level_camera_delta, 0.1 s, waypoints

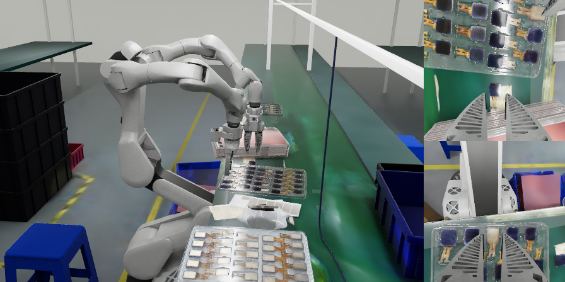R 75 785 1758, -7 98 18, 21 -17 96, 38. L 204 765 1944, 0 100 5, -99 -1 11, 40. Camera 831, 0 34 94, 100 0 0

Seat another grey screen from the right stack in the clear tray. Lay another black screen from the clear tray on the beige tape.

R486474429501500500501 L489499487499519500499
